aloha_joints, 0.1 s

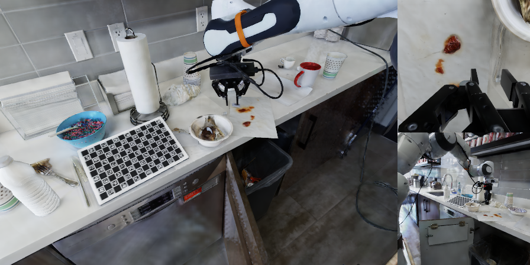R joints 22 39 -20 -78 8 111 40, 704 73 91, -7 -9 -99, 62 78 -12, 34. Camera 178 514 530, 66 -36 -65, -52 -86 -5
[0.389, 0.679, -0.356, -1.353, 0.143, 1.934, 0.703, 0.39]

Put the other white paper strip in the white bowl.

[0.385, 0.801, -0.345, -1.264, 0.162, 1.935, 0.782, 0.39]
